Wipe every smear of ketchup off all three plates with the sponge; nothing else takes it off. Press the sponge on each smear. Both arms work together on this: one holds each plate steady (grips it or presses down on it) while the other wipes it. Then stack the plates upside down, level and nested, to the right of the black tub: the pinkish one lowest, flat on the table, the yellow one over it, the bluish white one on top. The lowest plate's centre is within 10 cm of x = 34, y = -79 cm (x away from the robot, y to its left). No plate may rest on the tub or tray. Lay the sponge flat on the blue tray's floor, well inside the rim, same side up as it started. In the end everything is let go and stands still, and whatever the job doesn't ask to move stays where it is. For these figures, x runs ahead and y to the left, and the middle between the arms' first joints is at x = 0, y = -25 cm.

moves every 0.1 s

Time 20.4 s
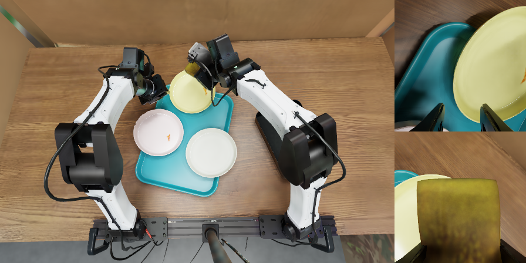C570 R501657363459574553565483574048 L468672351535588532585456529030

R500525490494498499490 L502519495496500501500
R501526490494498499490 L503521493495500501500
R502526491494498499490 L503520493495500501500
R502524491494498499490 L503518493496500501500
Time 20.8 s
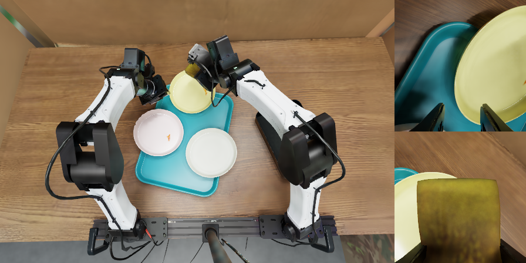C570 R501658363459574553565483574048 L468673351534589531585457529030

R502522491494498499490 L503516493496500501500
R502522491494499500490 L502516493496500501500
R502522491494499500490 L502517493496500501500
R502522491494499500490 L502516493496500501500
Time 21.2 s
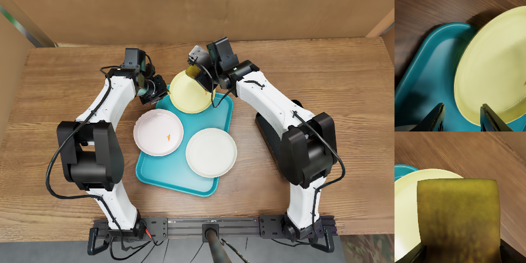C570 R501659362459575552565483574048 L468673351534589532585457529030

R501516493495499500490 L502515492496500501500
R500509496497499500490 L501512493496500500500
R500504498 L500507496
R501502499 L500503498
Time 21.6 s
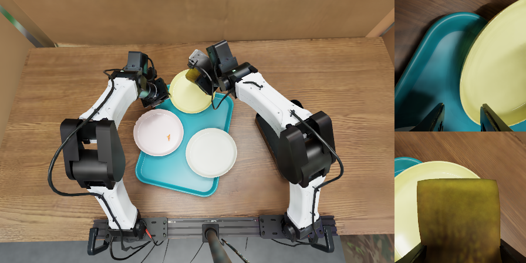C570 R501663361458577549564486576048 L468677349534590528586458530030

R501502499
hold
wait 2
L497498501500503500500
L495498502500506499500
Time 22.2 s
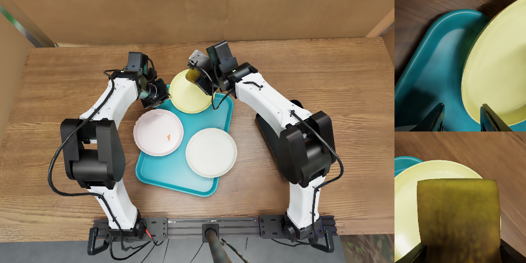C570 R501663361458577549564486576048 L468678348534590527586459530030

L493498508501512500500
L494494517505517500500
L495492523508517499500
L498493522509515498500
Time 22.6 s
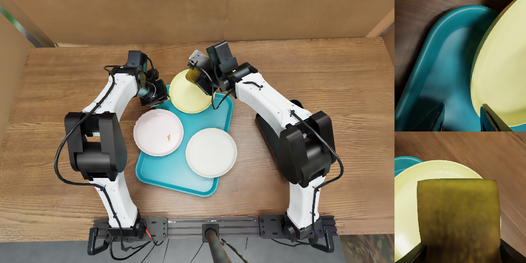C570 R501663361458577549564486576048 L467681350535591521590461520030

L504501516506511498500
L508506511504507498500
L509506510504505498500
L509502509504503498500
